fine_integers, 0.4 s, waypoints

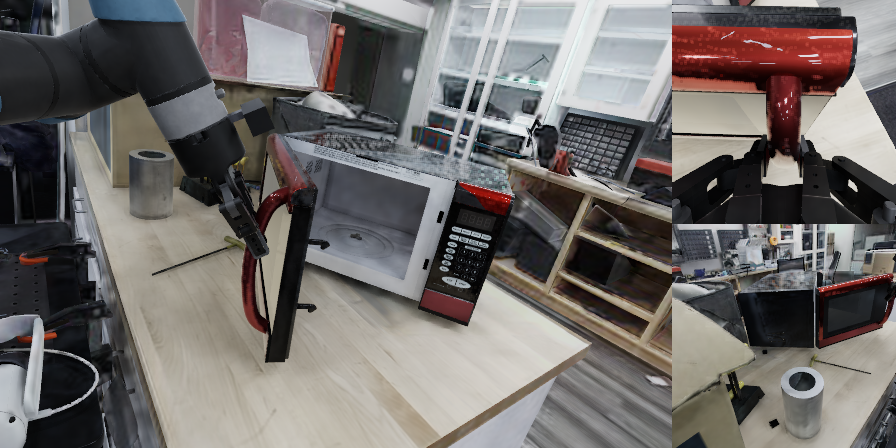R 475 -168 211, 46 -20 -86, -36 -93 2, 24. Camera 255 -587 439, 60 71 -37, 80 -57 19
47525,-16825,21117,28770,-5189,7721,2362

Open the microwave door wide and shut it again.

65585,-21590,20982,30566,2695,8279,46
